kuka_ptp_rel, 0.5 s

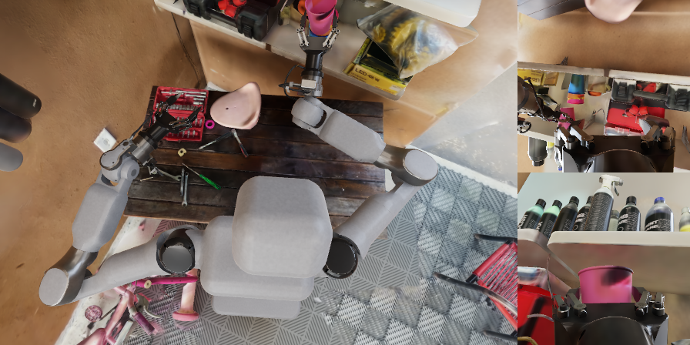R joints -152 -47 124 104 58 -3 66, 682 -133 535, 87 -3 50, -15 -97 19, 77. L joints 119 -23 -96 -129 89 -13 -19, 452 248 375, 80 -59 0, 59 80 -11, 87. Camera -26 0 1171, 30 2 -95, 7 -100 0

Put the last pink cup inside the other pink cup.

R: PTP_REL {A1 1.16, A2 -4.24, A3 2.02, A4 -10.60, A5 8.78, A6 6.14, A7 -4.12}
R: GRIP(67.1)
L: GRIP(87.8)
